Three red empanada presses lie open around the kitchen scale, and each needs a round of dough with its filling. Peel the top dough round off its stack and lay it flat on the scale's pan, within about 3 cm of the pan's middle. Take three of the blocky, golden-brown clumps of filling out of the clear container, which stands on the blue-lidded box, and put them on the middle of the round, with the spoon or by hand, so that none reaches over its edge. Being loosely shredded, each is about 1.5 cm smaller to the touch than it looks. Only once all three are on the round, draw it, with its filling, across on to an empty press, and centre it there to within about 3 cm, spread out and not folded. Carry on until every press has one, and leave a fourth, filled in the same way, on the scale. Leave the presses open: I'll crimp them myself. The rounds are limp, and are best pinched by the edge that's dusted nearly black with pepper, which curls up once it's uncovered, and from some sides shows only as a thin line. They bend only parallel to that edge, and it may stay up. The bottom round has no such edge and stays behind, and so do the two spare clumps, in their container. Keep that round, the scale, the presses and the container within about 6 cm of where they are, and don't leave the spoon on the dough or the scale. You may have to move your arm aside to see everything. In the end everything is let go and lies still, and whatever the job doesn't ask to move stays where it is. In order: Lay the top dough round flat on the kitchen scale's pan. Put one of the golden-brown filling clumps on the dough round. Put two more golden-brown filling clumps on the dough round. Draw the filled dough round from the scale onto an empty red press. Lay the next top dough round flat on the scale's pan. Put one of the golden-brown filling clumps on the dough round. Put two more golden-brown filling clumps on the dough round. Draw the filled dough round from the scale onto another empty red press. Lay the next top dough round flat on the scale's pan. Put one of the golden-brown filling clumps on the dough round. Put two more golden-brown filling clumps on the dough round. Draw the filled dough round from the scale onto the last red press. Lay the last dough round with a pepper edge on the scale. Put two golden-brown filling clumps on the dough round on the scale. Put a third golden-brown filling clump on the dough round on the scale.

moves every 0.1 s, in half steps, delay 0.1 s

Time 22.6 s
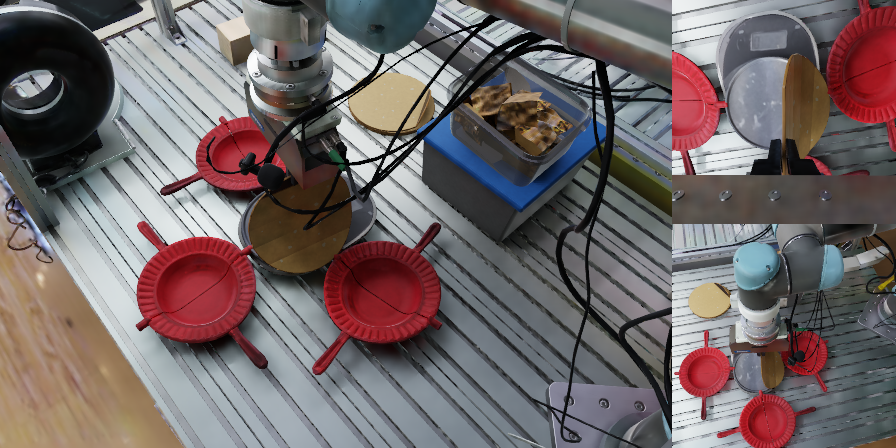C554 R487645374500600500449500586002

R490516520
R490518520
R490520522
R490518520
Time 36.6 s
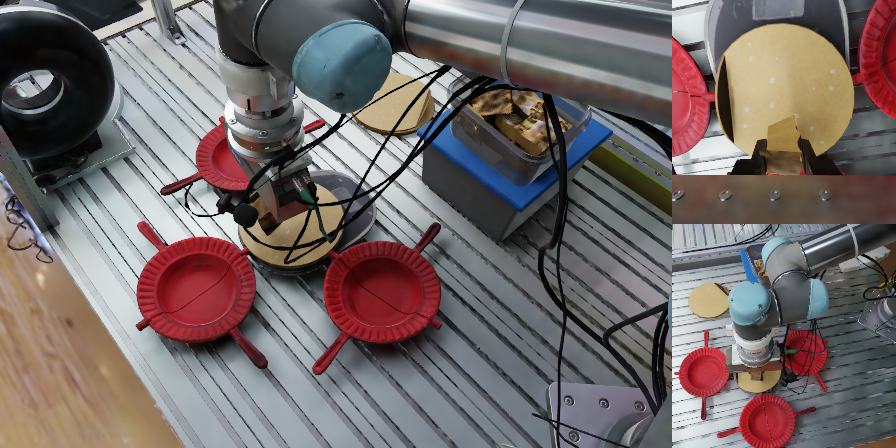C554 R479661373500600500449500586027

R500524500
R500522500
R500522500
R502522499
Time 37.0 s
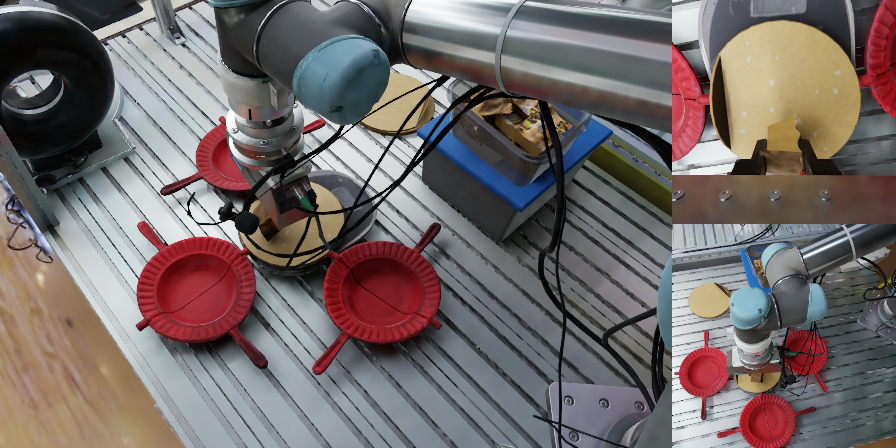C554 R479665373500600500449500586027

R502516499
R500508500500500500515
R499504502500500500515
R500502500500500500512
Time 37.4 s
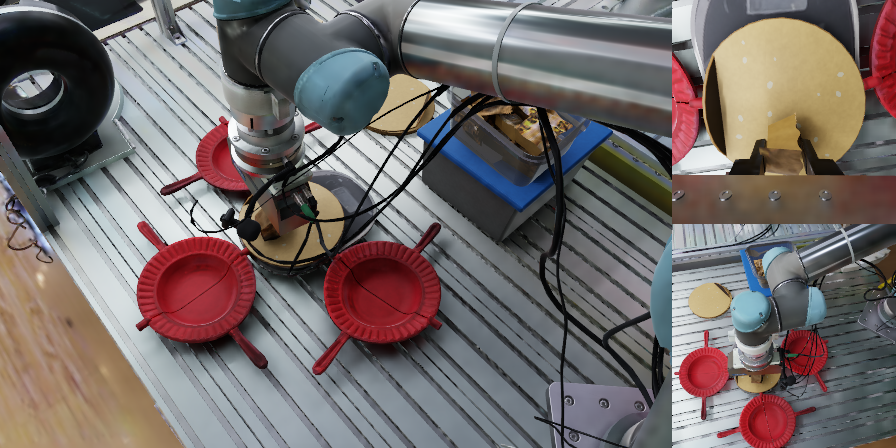C554 R479667373500600500449500586034

hold
hold
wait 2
R506462502
R510424503
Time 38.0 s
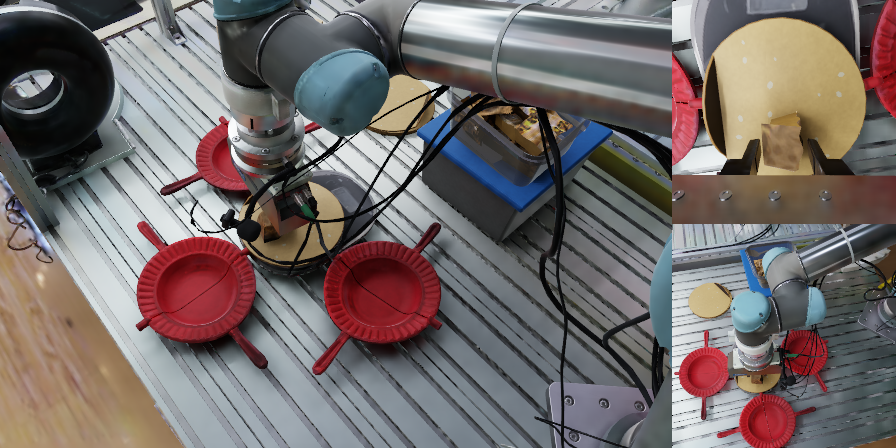C554 R479667373500600500449500586040

R537398510500516500540
R562404516500532500540
R586410520500542500530
R590412521500542500511
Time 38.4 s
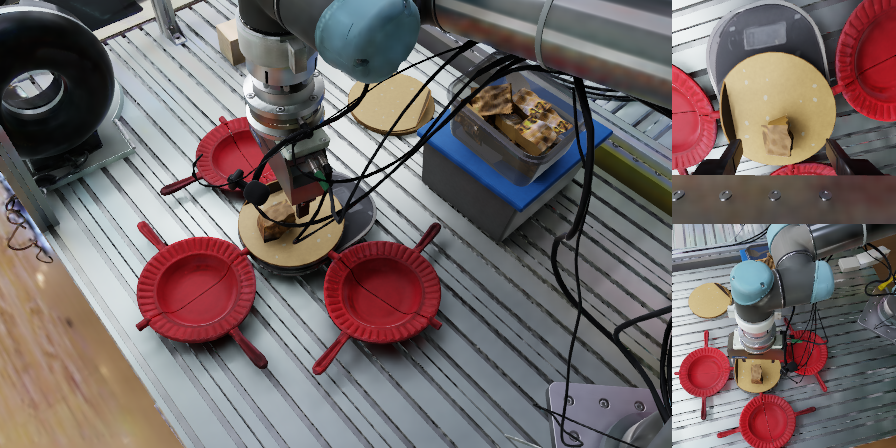C554 R487651375500600499460501592078

R594416520500542500500
R594416520502544501500
R596416521502542501500
R595414523502542501500
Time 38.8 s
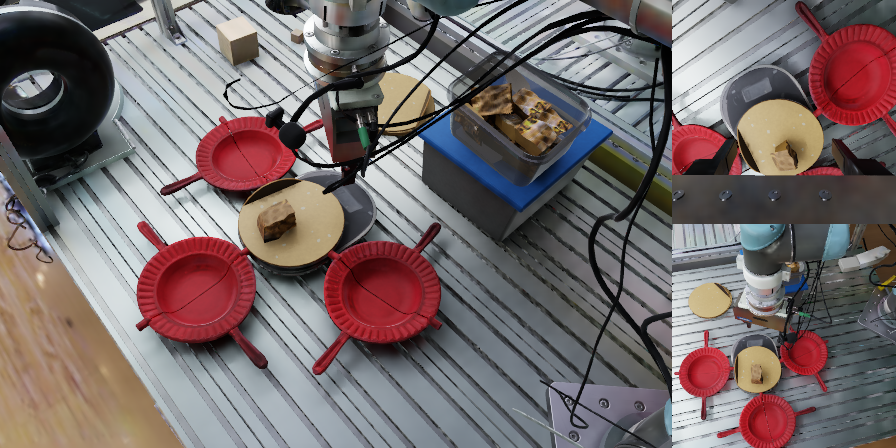C554 R505636379500600500487501599084

R560446515500526500500
R523476507500512500500
hold
hold
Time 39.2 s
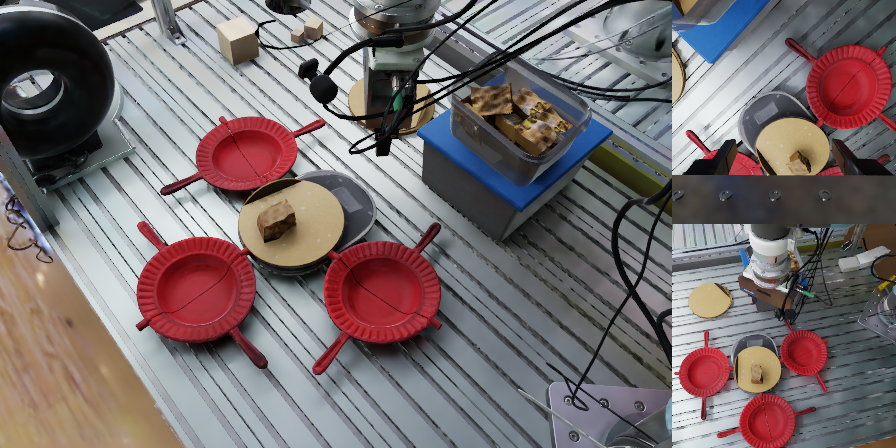C554 R515627381500600500502500600084

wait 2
R515498506500506500500
R559498527500524500500
R617498550500548500500
R668498560500568500500
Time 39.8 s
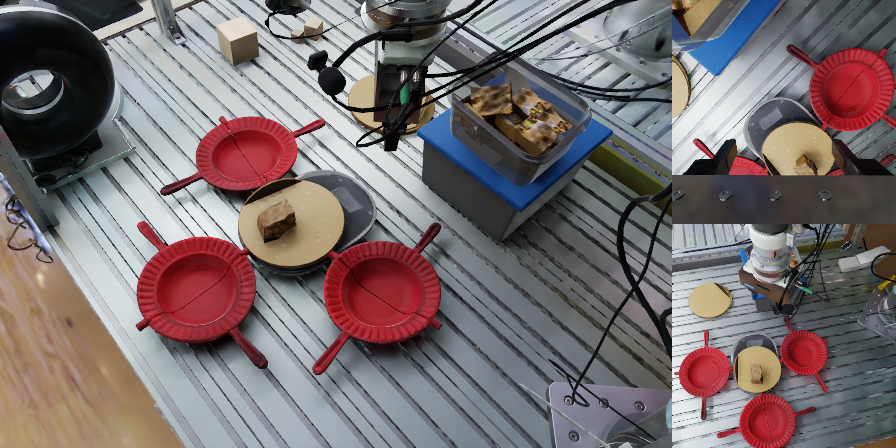C554 R521627384500600500511500599084

R695496553500578500500
R703498539500582500500
R687500522500576500500
R652502508500562500500
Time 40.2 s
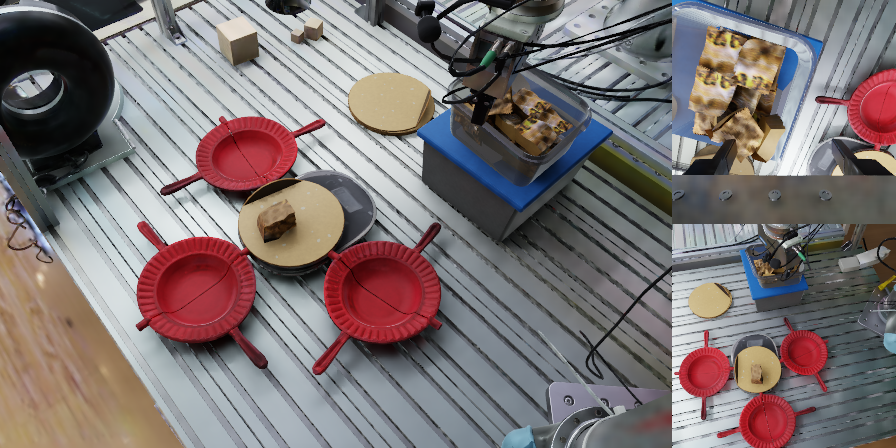C554 R555627393500600500556500583084

R598500499500540500500
R544500498500520500500
R511500499
hold
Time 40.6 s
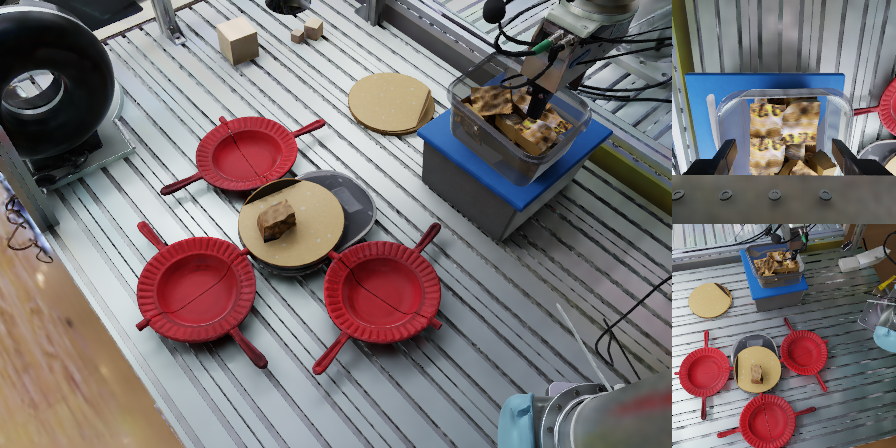C554 R572627394500600500574500567084

hold
hold
R500512500
R498524499
R498526501
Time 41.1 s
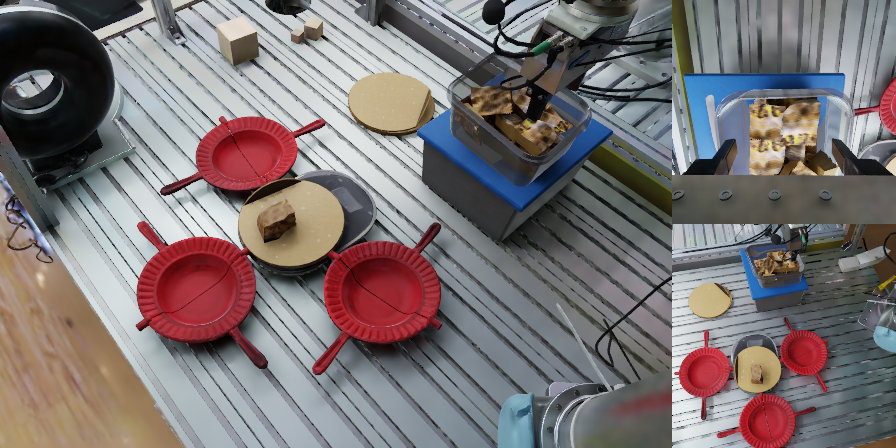C554 R572628394500600499575500567084

R498524501
R499526502
R500526500
R500526500
